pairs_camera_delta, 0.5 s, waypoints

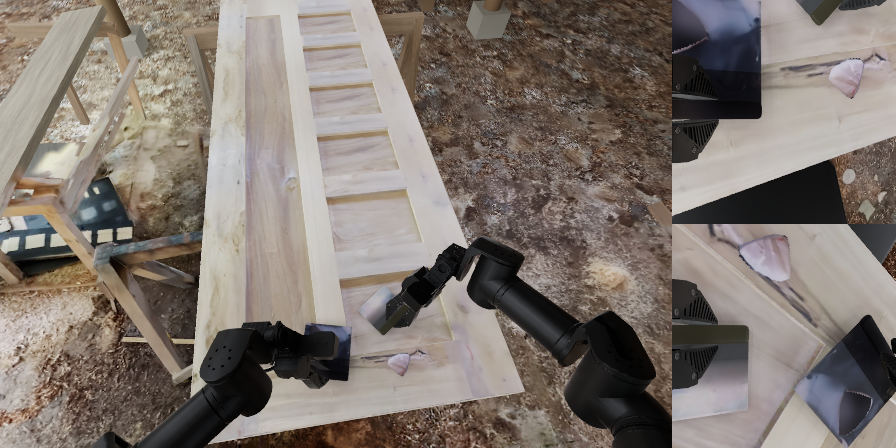R 156 251 949, -36 70 62, -68 -65 34, 20. L -32 355 854, 38 54 76, -10 83 -54, 20. Camera 943, 0 -55 -84

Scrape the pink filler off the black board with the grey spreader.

R: position x=+0 y=+1 z=+1 rotation rx=-0.1 ry=+0.1 rz=+0.0 grip=-20 | L: position x=-46 y=-29 z=+18 rotation rx=+0.4 ry=-2.8 rz=-5.3 grip=-20
